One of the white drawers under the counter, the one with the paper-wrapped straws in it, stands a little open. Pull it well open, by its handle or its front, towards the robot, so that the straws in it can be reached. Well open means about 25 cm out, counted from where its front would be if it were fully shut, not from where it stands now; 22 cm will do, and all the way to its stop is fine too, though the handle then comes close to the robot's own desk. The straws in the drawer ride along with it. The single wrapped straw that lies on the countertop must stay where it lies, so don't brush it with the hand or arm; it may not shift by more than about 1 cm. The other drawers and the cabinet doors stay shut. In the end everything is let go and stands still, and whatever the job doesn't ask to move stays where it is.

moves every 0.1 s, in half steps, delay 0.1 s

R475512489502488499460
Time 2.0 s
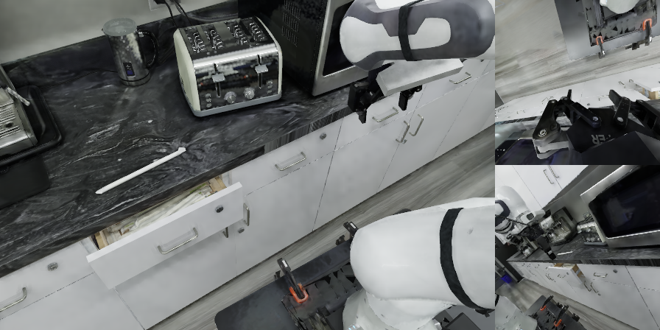C549 R573632398519598502405519477087e574533282

R450522477504478499460
R430532467506468498460
R419534460510462499460
R418534456512460498460
R421530455513460500466
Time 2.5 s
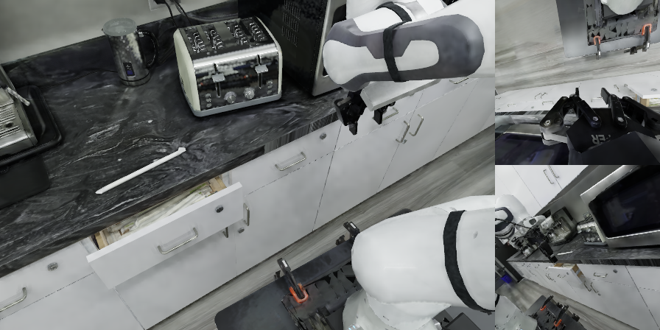C549 R563637395520598505409521464051e575533281

R423530454513458500475
R424530456513458500485
R425530458512458498495
R423532459510458499500
R423532459510458499500
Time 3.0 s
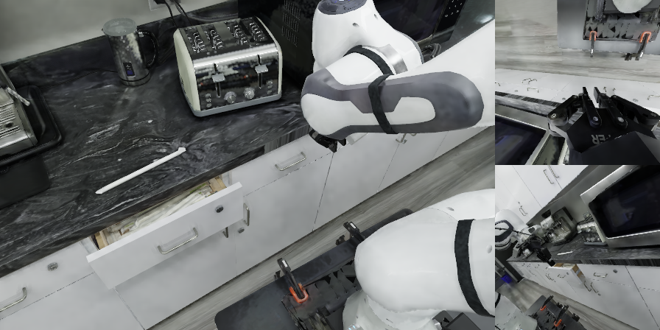C549 R547644387519597515420524445021e580536276

R423532461510460499500
R423532461510460499500
R423532461510458499500
R424532462511460501500
R422534463510460499500
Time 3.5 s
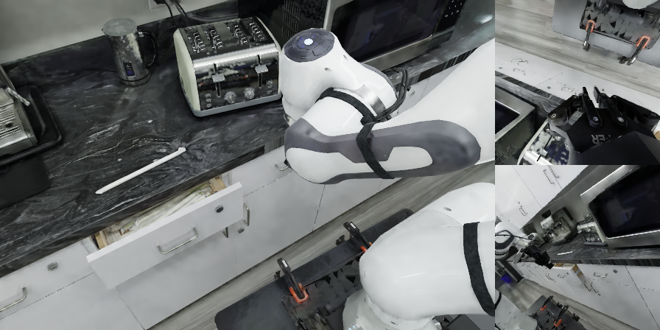C549 R532651380515596524436528428022e583537276

R423536465510460499500e514488542
R421538466509460497500e516480564
R418542464508462499500
R414544464506464500500
R416546465506466500500e452470565
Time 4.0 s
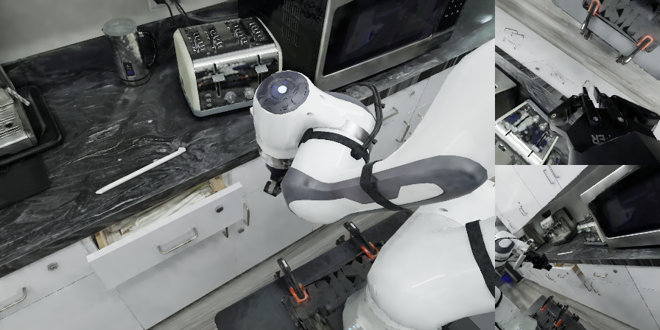C549 R517657373509594534458534416022e585535283

R417546467506466498500e430470555
R415546468506466498500
R415546468506466498500
R412544471506466498500
R409544474508464497500
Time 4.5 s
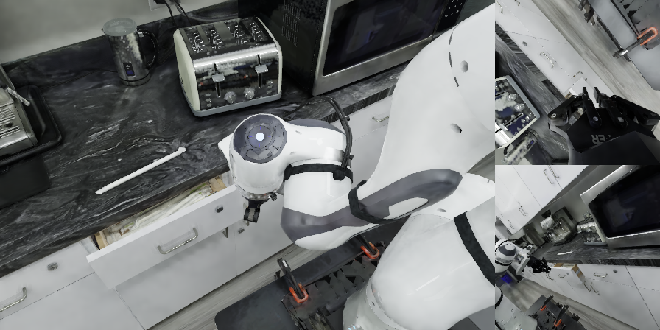C549 R502665366501592539479538410022e576530292

R411544480506466498500
R409548480505466496500
R407550481503466497500
R404550480504466499500
R402552478502466499500
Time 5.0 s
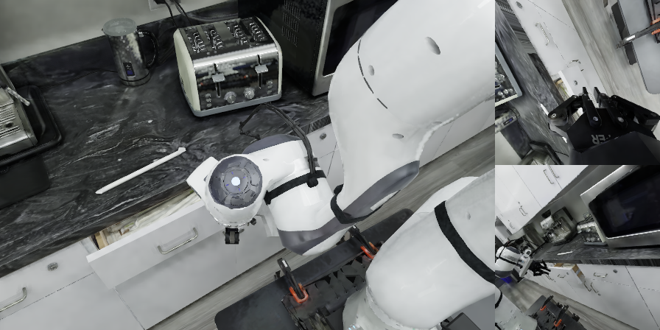C549 R488672360493590544503544410022e560529301

R401554477502468499500
R401554477502468499500
R402558480504468499500
R404558484504468501500
R409558487504470501500
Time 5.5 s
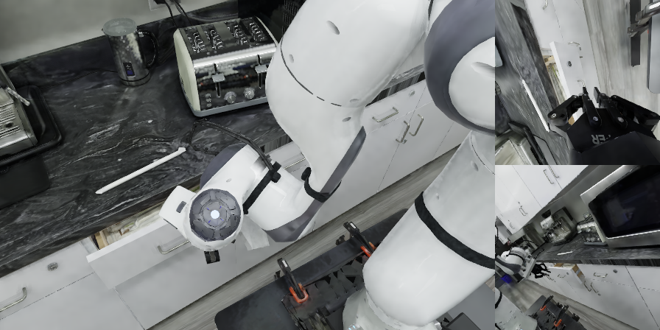C549 R473680354484588544524547415022e546531315

R425546492504478501500
R435544497504482501500
R445538500504484501500
R450534502504484501500
R456530502505486503500
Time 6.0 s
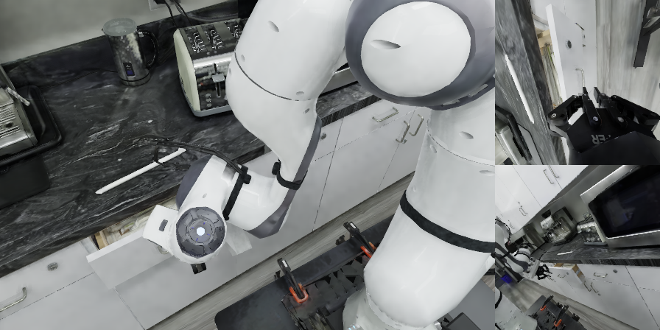C549 R462689352479588542538547421022e536536327

R461524505505488503500
R468520505503492503500
R470516504503494503500
R472516505503494503500
R474514505505494503500
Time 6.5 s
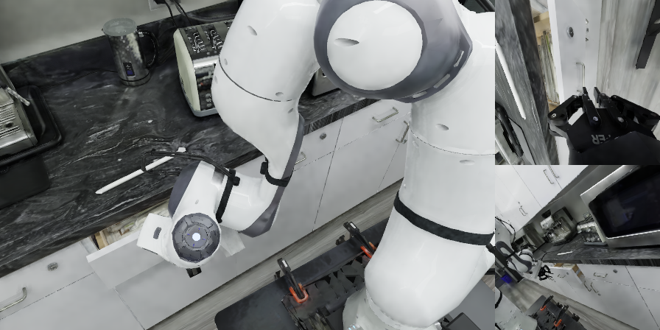C549 R458693352476588541544548424022e531539333

R477514506505494503500
R481510506
R483504506
R487502506
R488498508
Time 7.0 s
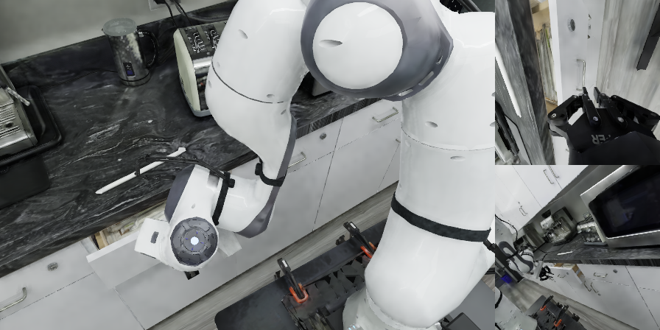C549 R456695351474587541547548426022e529541335

R490498508
R490498508
R492498507
R495500504
hold
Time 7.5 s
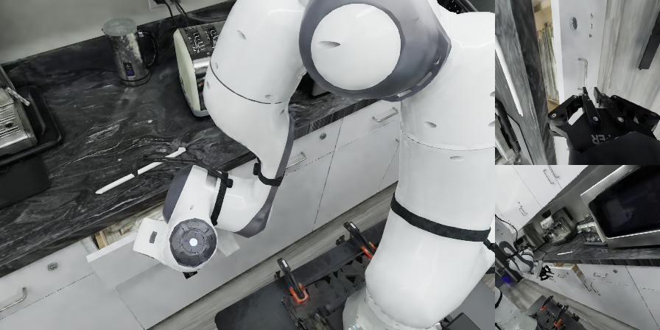C549 R455695352473587542546550427022e528541335

hold
hold
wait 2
R494522513
R487540523
R482554529
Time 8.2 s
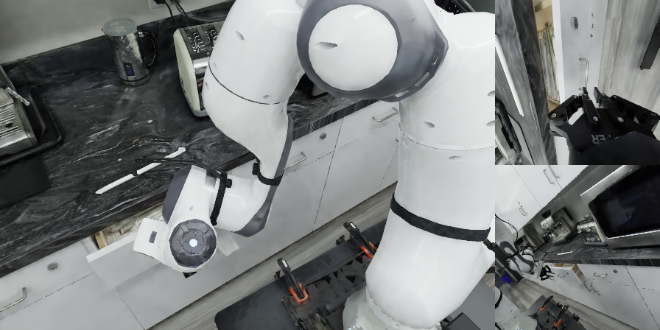C549 R454696353473586543546551427022e527542336

R481558525
R484556520
R484546514
R487536511
R488528508
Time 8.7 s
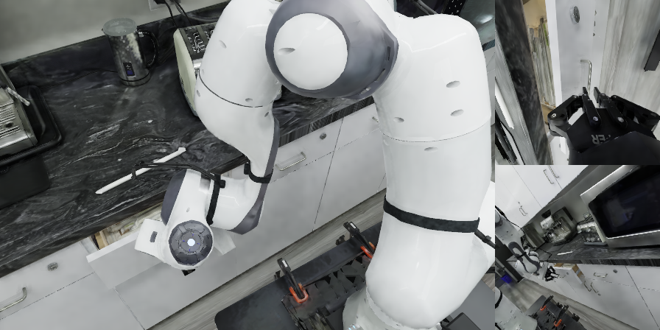C549 R452704358473586543546551427022e523549343

R490522508
R492520507
R492518507
R493518504
R494512502
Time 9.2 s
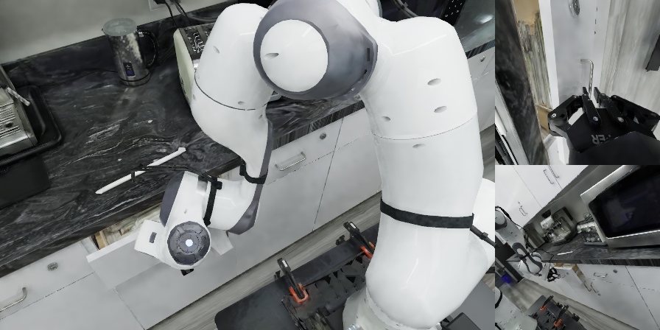C549 R451708360473586543546550427022e520552346

R496508501
R497504499
hold
hold
hold
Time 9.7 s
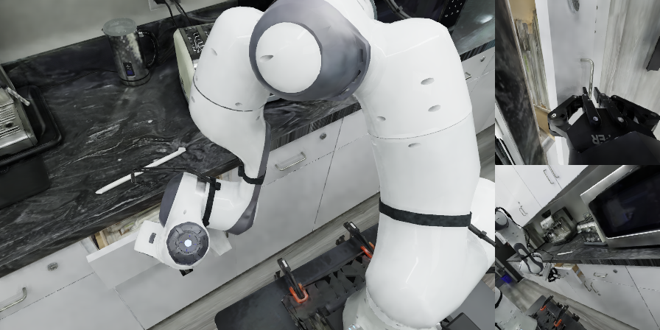C549 R450710360473586543546550427022e519554347

R500498500500500500478
R500498500500500500478
R500498500500500500480
R500500500500500500490
R500500500500500500492
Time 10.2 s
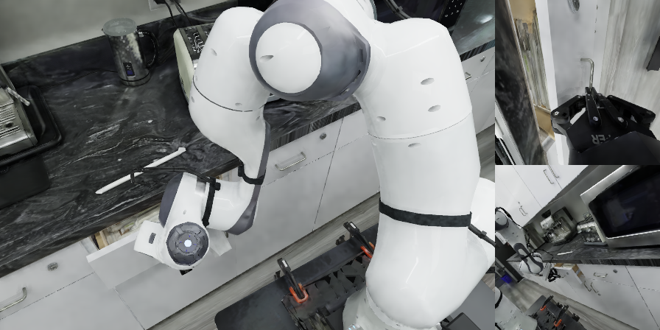C549 R450710360473586543546550427008e519554347

R500500500500500500492
R500500500500500500492
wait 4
R516500478
R529500454
R544500430
R561500405
R573500384
R566500395495500497492
